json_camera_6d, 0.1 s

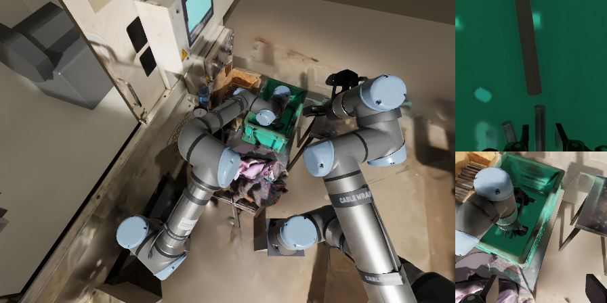R 329 -133 730, 1 -3 100, 100 3 -1, 87. L 243 -121 1178, -1 46 89, 91 37 -19, 30. Camera 1017, 0 -46 -89
{"right": {"position": [0.329, -0.133, 0.730], "rotation": [0.031, -0.999, -0.030, 0.999, 0.031, -0.008], "gripper": 0.087}, "left": {"position": [0.243, -0.121, 1.178], "rotation": [0.414, -0.806, 0.423, 0.910, 0.370, -0.186], "gripper": 0.030}}

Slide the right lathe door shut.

{"right": {"position": [0.329, -0.133, 0.730], "rotation": [0.031, -0.999, -0.030, 0.999, 0.031, -0.008], "gripper": 0.087}, "left": {"position": [0.242, -0.135, 1.153], "rotation": [0.414, -0.807, 0.422, 0.910, 0.369, -0.187], "gripper": 0.030}}
